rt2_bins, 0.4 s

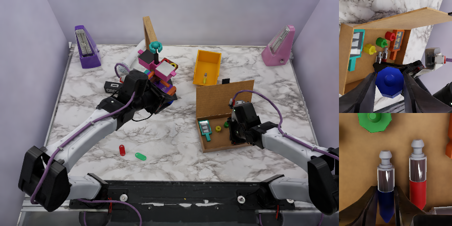R 243 -213 22, 51 10 -86, 20 -98 1, 13. L 300 55 205, 63 -53 -57, 32 -49 81, 23. Camera -175 60 936, 50 -1 -87, 0 -100 1

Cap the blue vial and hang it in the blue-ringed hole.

0 127 128 160 128 129 128 255 128 128 128 128 128 128 224
